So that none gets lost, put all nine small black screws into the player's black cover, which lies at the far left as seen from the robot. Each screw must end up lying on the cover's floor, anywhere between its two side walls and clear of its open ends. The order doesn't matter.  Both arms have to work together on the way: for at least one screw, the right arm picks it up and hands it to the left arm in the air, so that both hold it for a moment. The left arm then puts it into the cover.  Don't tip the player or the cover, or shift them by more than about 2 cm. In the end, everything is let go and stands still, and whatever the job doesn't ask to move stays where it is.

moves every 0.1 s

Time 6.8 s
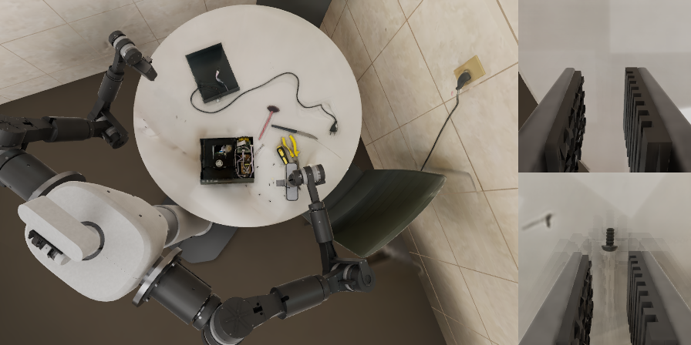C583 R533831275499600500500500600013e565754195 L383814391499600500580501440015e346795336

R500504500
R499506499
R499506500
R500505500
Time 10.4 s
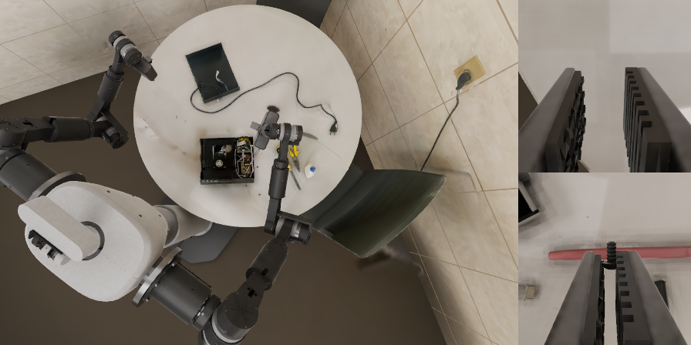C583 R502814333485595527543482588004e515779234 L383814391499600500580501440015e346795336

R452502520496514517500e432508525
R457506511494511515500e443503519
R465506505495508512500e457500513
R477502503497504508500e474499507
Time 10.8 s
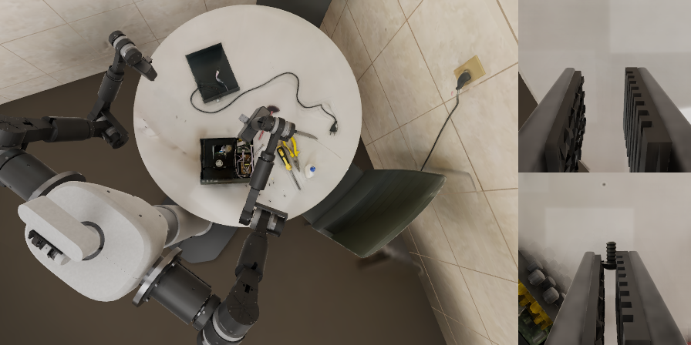C583 R488817337471593524558497581004e494781241 L383814391499600500580501440015e346795336

R491501501499501503500e490499503
R497500501
hold
hold
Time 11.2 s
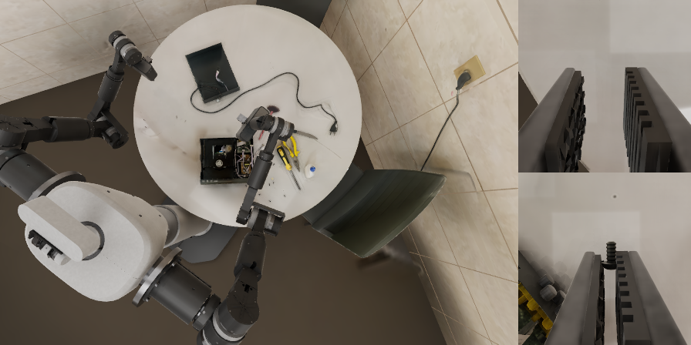C583 R486817337470593523559499581004e492781242 L383814391499600500580501440015e346795336

hold
L503500500500502499500e500500501
L513501501500506497500e500499502
L525503503501512495500e500498505
L536504502501519493500e499497507
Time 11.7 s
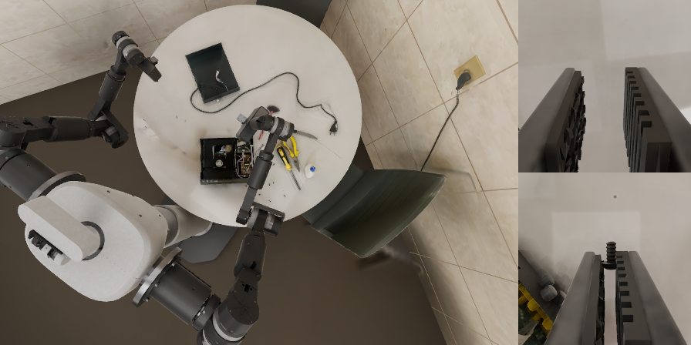C583 R486817337470593523559499581004e492781242 L391815392505600501571497429015e346795337

L546504499501524491500e499495510
L555504495501527488500e499494511
L562504488500530486500e499494512
L565504479499532485500e498492514
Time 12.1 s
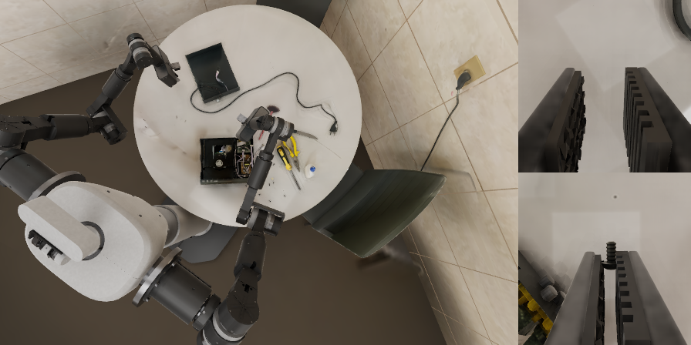C583 R486817337470593523559499581004e492781242 L417817387525597494531486406015e346792342

L567503471499532483500e498492515
L566502464499532482500e498491515
L561500457497531482500e498490516
L556498453496528480500e498489516
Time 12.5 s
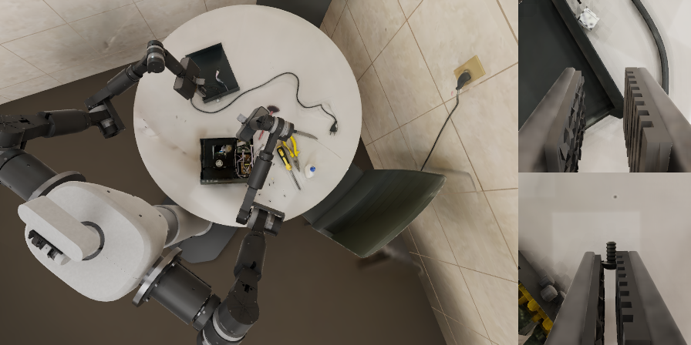C583 R486817337470593523559499581004e492781242 L446817369545585473478481404015e345788349

L550497452496525480500e497490516
L544496452495522480500e498489516
L538495457494517481500e498489515
L532496463494513482500e498489514
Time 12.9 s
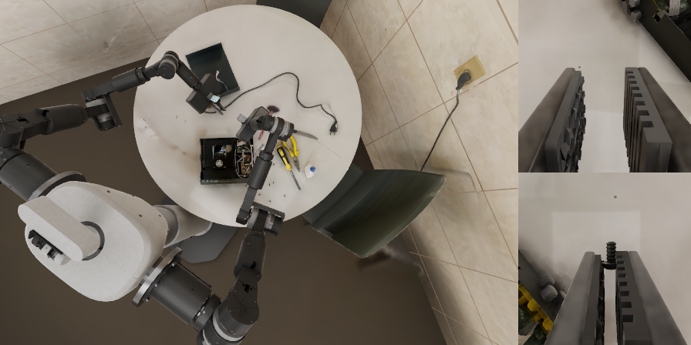C583 R486817337470593523559499581004e492781242 L466814349558565451445487418015e344784355

L528495470494509483500e498489514
L523497477495505485500e498490513
L520499486496502487500e498491511
L516503492497500490500e499491510
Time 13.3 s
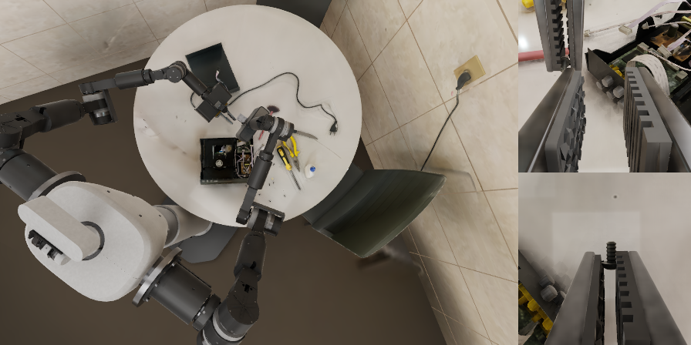C583 R486817337470593523559499581004e492781242 L475812340566548442437494423015e344780359

L514504498498498492500e499492509
L511504501499497494500e498493508
L508504503499497495500e498495506
L505505503500498497500e499496504
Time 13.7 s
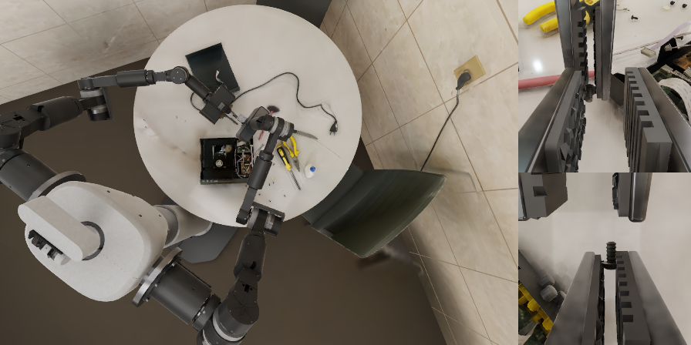C583 R486817337470593523559499581004e492781242 L481813339573538444440499420015e343777363

L503503503e499498502
Le499499501
hold
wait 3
L501501499
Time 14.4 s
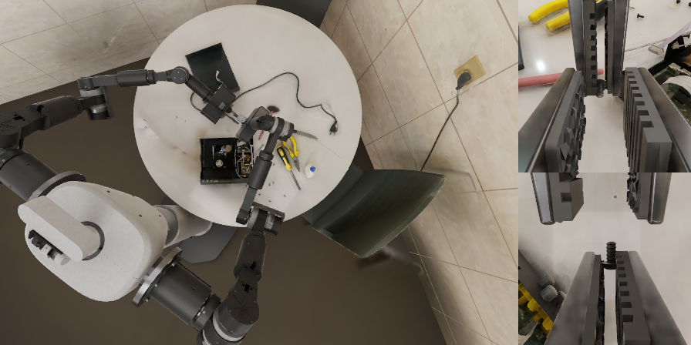C583 R486817337470593523559499581004e492781242 L481814340574538445440499420015e344777363

L502501499
L502501499
L503501499e502506493
L502501499e502507493
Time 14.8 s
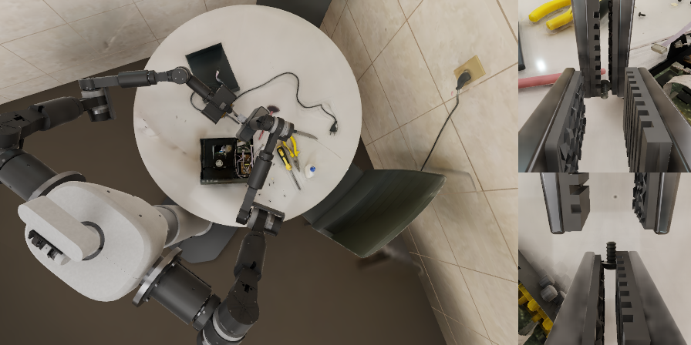C583 R486817337470593523559499581004e492781242 L482814340574538445440500420015e344777362

L502501498
L502501499
L502501499
L502501499
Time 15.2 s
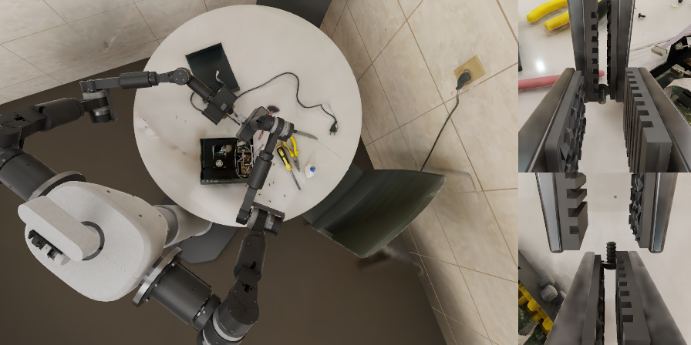C583 R486817337470593523559499581004e492781242 L483815339574538444440499420015e345778361

hold
L501500499
L502501499
L502501499e501505495
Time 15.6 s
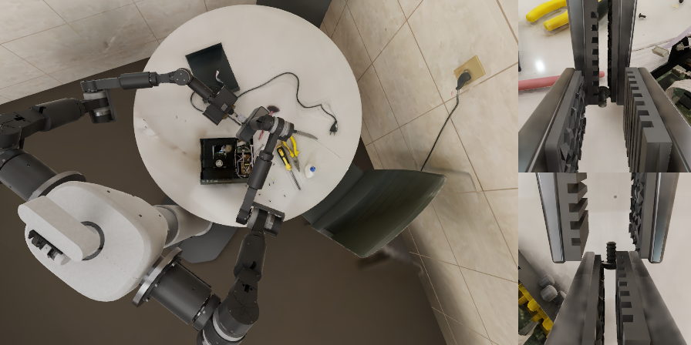C583 R486817337470593523559499581004e492781242 L483815339574538444440500420015e346779360

Le500505495
L501500498
L501501498
hold
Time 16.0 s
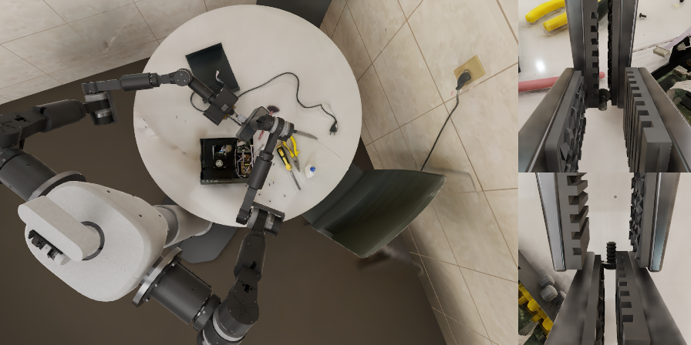C583 R486817337470593523559499581004e492781242 L484815339574538444440500420015e346780359

hold
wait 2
L501500501
L502500501
L501499501500499499495
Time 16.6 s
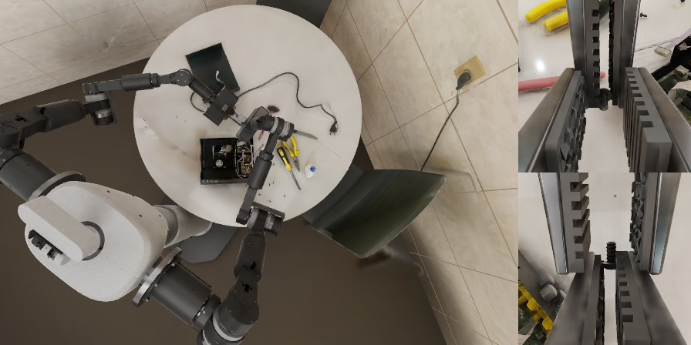C583 R486817337470593523559499581004e492781242 L484816339574538444440499420015e347780359

L500500500500499499495
L500501500500500500495
L500500500500500500495
L500499500500500500495
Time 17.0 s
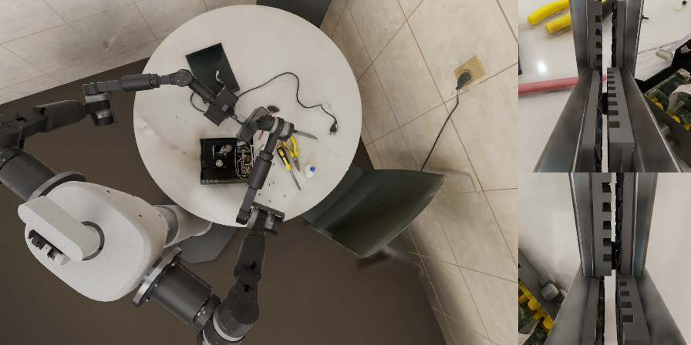C583 R486817337470593523559499581004e492781242 L484815338575537445441500420002e347780359

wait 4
L500500500500500500507
hold
hold
hold
R501500500500500500514
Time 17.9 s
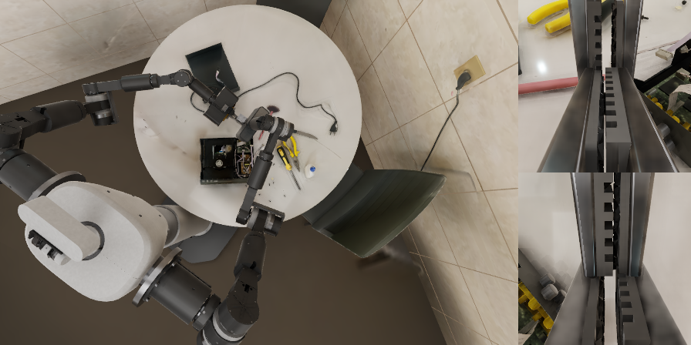C583 R486817337470593523559499581004e492781242 L484815338575538445441500420001e347780359

R500500500500500500514
hold
hold
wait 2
R503495498
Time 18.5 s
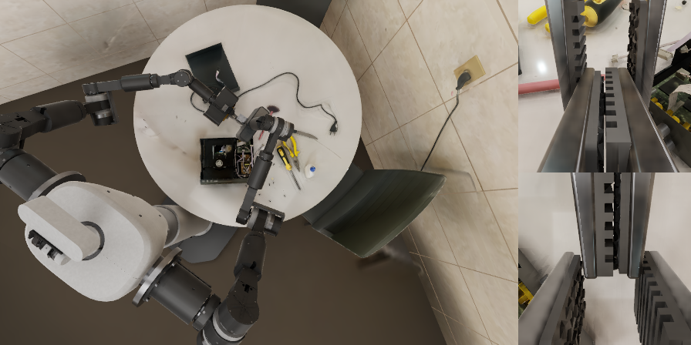C583 R486817337470593523559499581018e492781242 L484815338575537445441500420001e347780359

R505490496
R506488496
R505491497e516497499
R503496500e514498499
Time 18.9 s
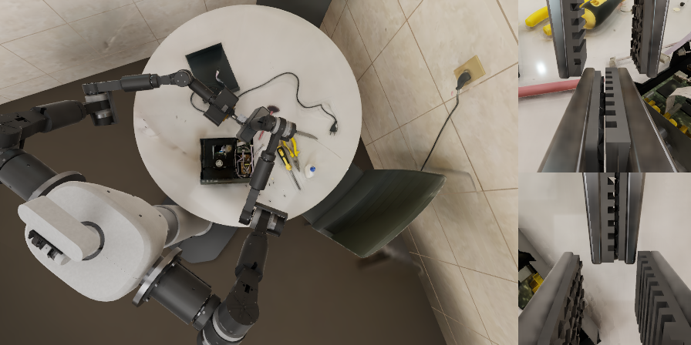C583 R487813336469592523559499581019e495781242 L484815338574537445440500420001e347780359

R504500499
hold
hold
L500501510501500501500e502498501
L499503537506498502500e504495503
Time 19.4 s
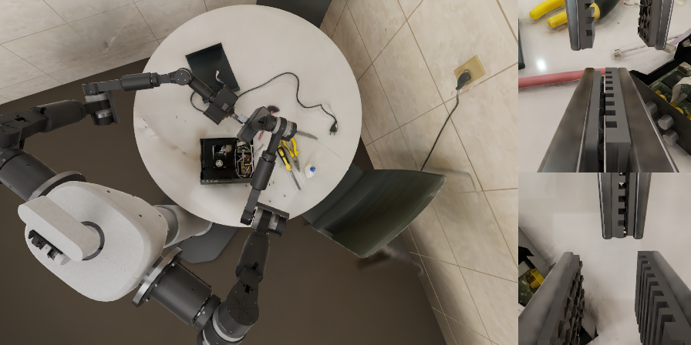C583 R488813335469592523559499581019e496781241 L484816343574540446441501419001e347779359

L495504570511496503500e506490506
L487504594513494505500e509485509
L477505606513493507500e511482510
L465505604511493509500e513480510
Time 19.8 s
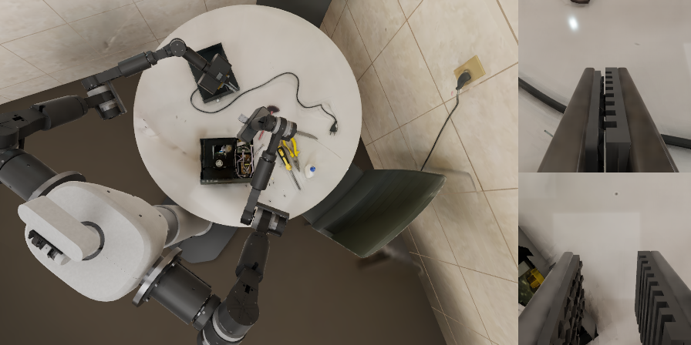C583 R488813335469592523559499581019e496781241 L475821383573556461446511416001e351773362

L455506592507494511500e513480509
L449508572502496512500e514479508
L452507548498497510500e513481506
L461506527496499508500e510485504
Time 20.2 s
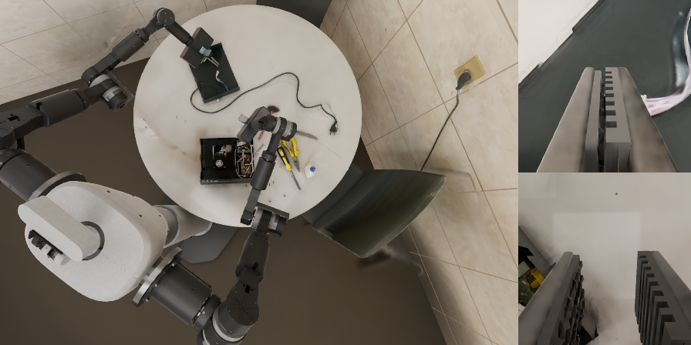C583 R488813335469592523559499581019e496781241 L454825409563569466449505414001e356766365

L471504513496500506500e509487503
L485500504497500503500e505493501
L496499501e502497501
hold
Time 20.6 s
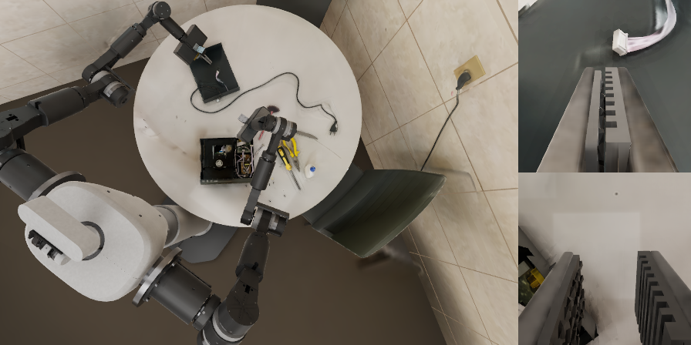C583 R488813335469592523559499581019e496781241 L447826412560571463448499414001e358763366

hold
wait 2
L502502500500500500490
L503504499
L502507499
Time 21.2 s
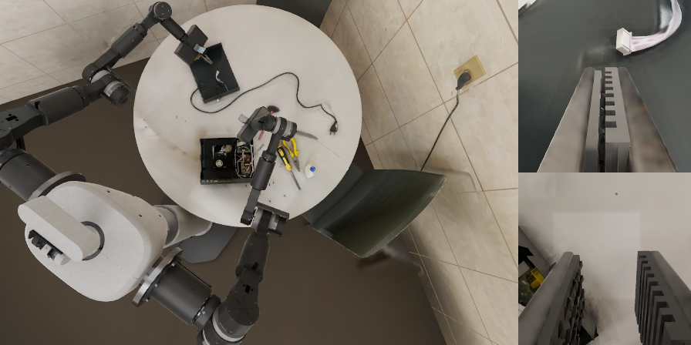C583 R488813335469592523559499581019e496781241 L448828412560571463449499414001e359762366

L500509500
L499506500
L500503500
L500503500
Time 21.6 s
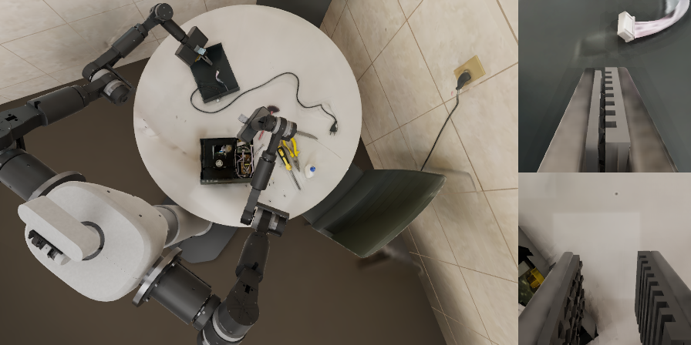C583 R488813335469592523559499581019e496781241 L448830412560571463449499414001e359761367

L500502500500500500514
L500500500500500500514
L500500500500500500506
hold
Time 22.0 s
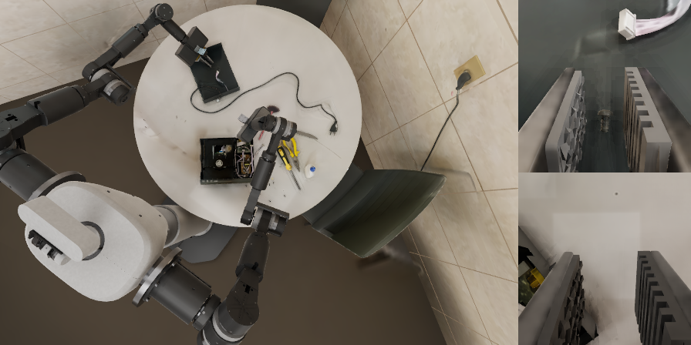C583 R488813335469592523559499581019e496781241 L448830412560571463449499414015e360761367

hold
hold
L500494500
L500488500
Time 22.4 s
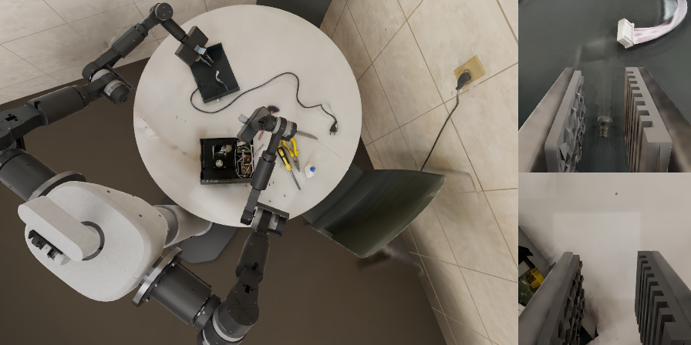C583 R488813335469592523559499581019e496781241 L448828412560571463448499414015e359761367

L500487500
L500487500
L500486500
L500493500
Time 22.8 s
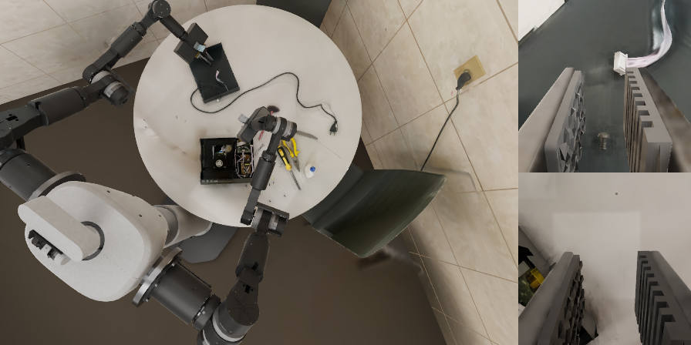C583 R488813335469592523559499581019e496781241 L449822411560571463448500415015e359763366

hold
hold
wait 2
L498496500500501499500e499501500
L491486499e497505497
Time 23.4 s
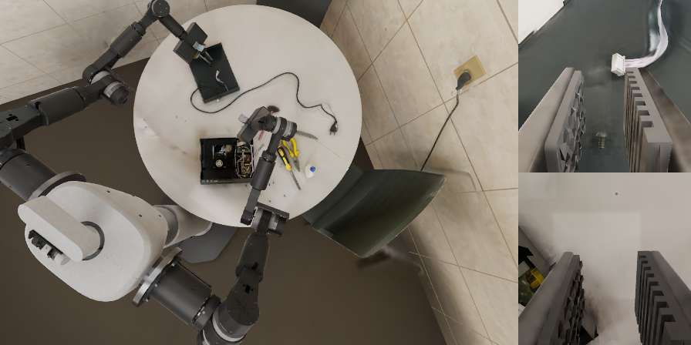C583 R488813335469592523559499581019e496781241 L448821411560570462447500415015e358764365

L481476500500502498500e495511494
L471471501500502498500e493513492
L461469503e492515491
L453471504e492516490
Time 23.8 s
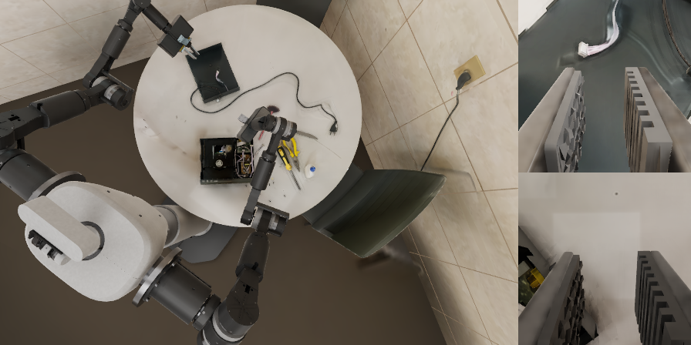C583 R488813335469592523559499581019e496781241 L436810411560570460445500417015e355769362

L452477503501498500500e492515490
L459484502501497501500e493513491
L473491501e496508494
L490497500e499503498
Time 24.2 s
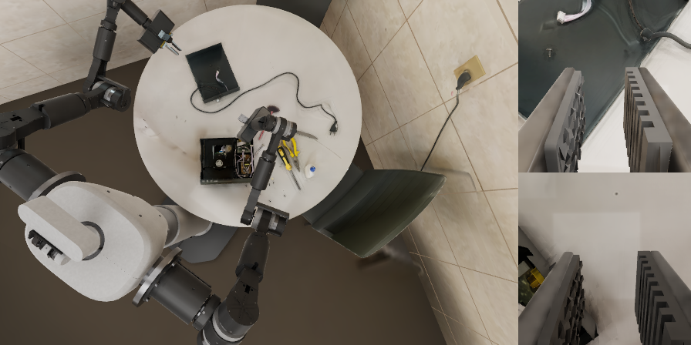C583 R488813335469592523559499581019e496780241 L418803412560571462447500415015e353774359

L498499500
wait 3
R501499501e502499501
R502495503501500498500e507498500
R505490506504500495500e514497499
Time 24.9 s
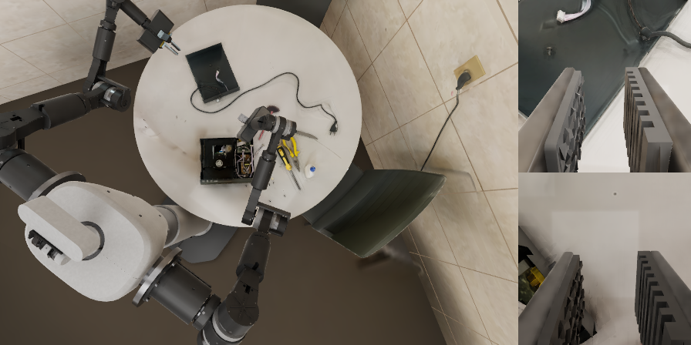C583 R488811336471593524558497581019e499780241 L418803412560571463447500415015e353774359

R507486507505499493500e522495497
R507484507506498491500e529492497
R507483505507498490500e534490495
R507484501507497490500e540487493
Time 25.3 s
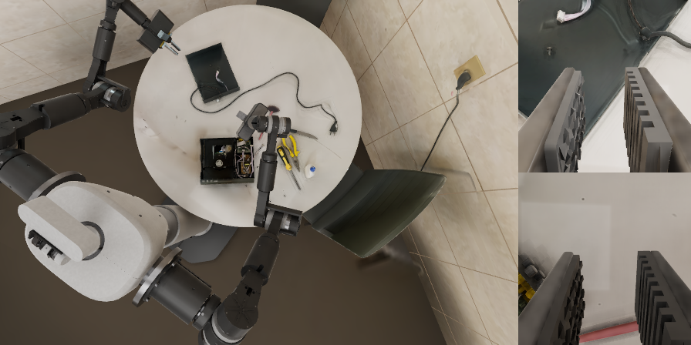C583 R489805339481593532555483581019e511776239 L418803412560571463447500415015e353774359

R506488497506496489500e544483492
R506493490505496489500e547479489
R506500482503496491500e550476486
R508508473501496492500e551472484
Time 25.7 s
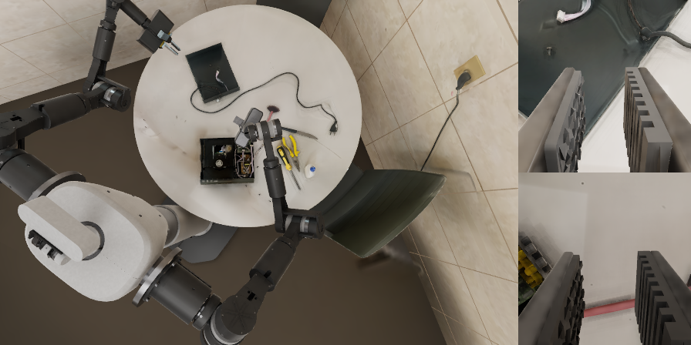C583 R489803333491592538548471583019e530768234 L418803412560571463447500415015e353774359

R512516463498497492500e550469480
R516521455496498493500e549466478
R520525447494499494500e547464475
R524529439492501496500e544462473
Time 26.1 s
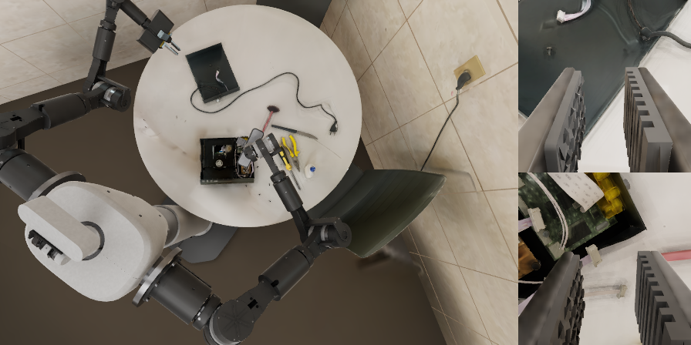C583 R494813313496595531544474586019e550754225 L418803412560571463447500415015e353774359

R528529434490503497500e540462470
R531527430489505498500e536463470
R531523430489506499500e531464470
R529520431489507499500e526467471
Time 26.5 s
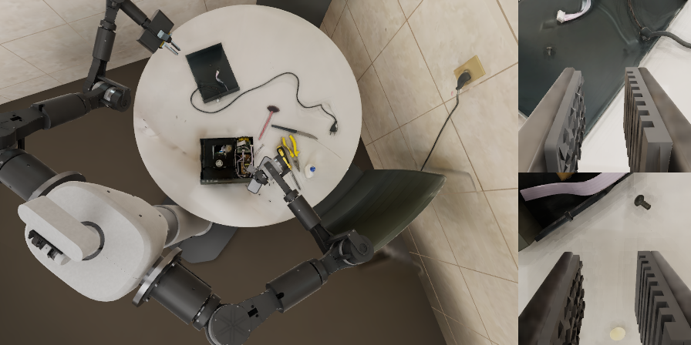C583 R504824283499599515551488585019e564740212 L418803412560571463447500415015e353774359

R526516436489508499500e521471474
R522512443490508500500e516475477
R517508454493507500500e512480480
R512505466495505500500e508485485
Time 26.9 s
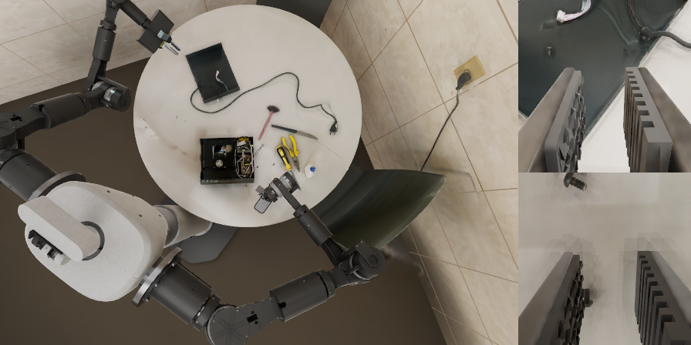C583 R511829260499600502560499580019e571730203 L418803412560571463447500415015e353774359

R507502480497503500500e504492492
R504500493e502497497
hold
hold
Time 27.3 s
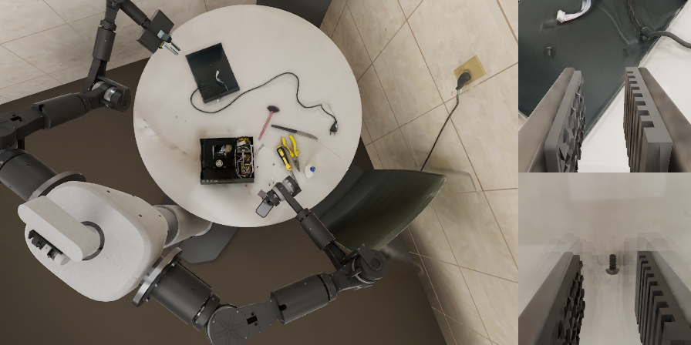C583 R513829257499600500561500579019e572728201 L418803412560571463447500415015e353774359

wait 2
R500504501
R500507503
R500508502
R500507500
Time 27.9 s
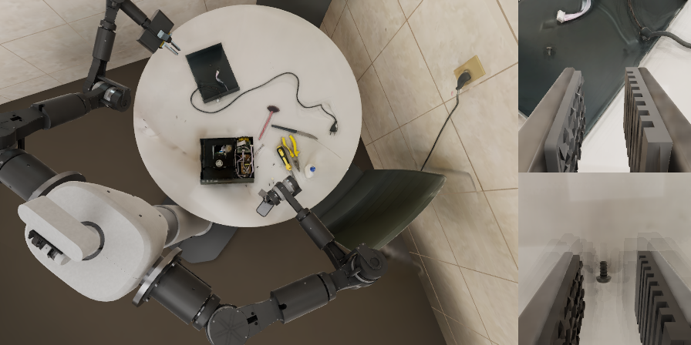C583 R513831258499600501562500579019e572729201 L418803412560571463447500415015e353774359

R499507499
R499506500e499497506
R500505500e499495506
R501504500
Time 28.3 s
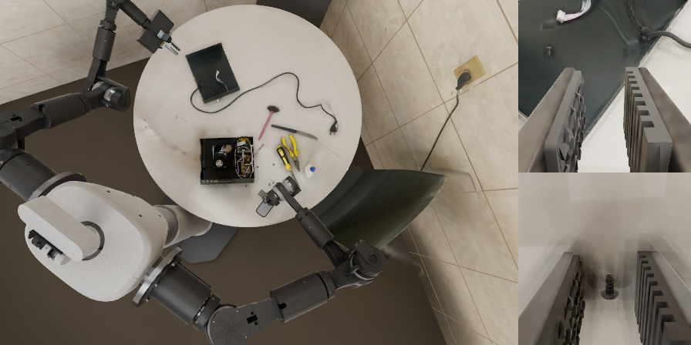C583 R513834257499600500561500579019e571729202 L418803412560571463447500415015e353774359

R500502500
R500502500
R500501500500500500495
R500500500500500500495
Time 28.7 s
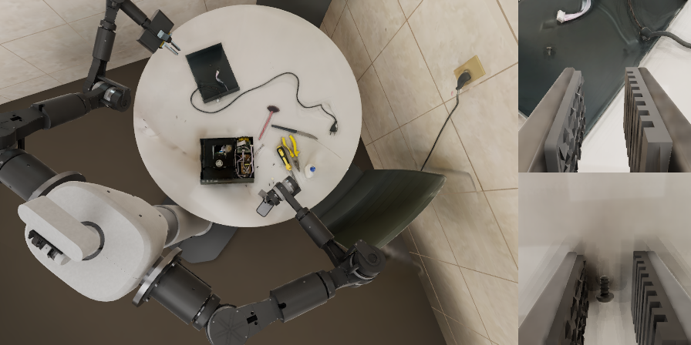C583 R513834257499600500561500579016e571729203 L418803412560571463447500415015e353774359

R500500500500500500492
R500500500500500500493
R499500500500500500495
R500500500500500500495
